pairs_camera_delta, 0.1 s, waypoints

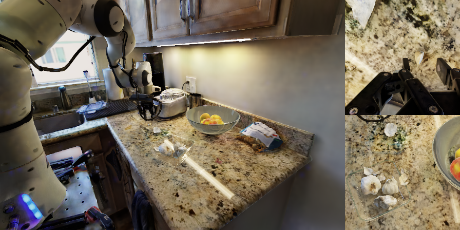R -148 24 1075, 6 93 36, -96 -5 28, 43. Camera 464, -5 -93 -37

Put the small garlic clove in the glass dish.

position x=+0 y=+25 z=+8 rotation rx=+1.2 ry=+3.6 rz=+1.6 grip=-1
